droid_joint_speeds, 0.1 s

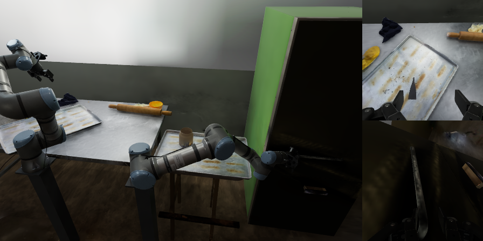R joints -158 -165 -56 19 102 71, 301 -1295 31, 53 -76 -36, -40 15 -90, 40. L joints -45 -53 -110 -85 70 40, 377 409 433, 48 1 -88, 1 -100 0, 88. Camera -880 -711 965, 85 13 -52, 15 -99 0

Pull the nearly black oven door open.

[0.00, 0.00, 0.02, 0.01, 0.00, 0.00, 0.71, 0.00, 0.00, 0.00, 0.00, 0.00, 0.00, 0.00]
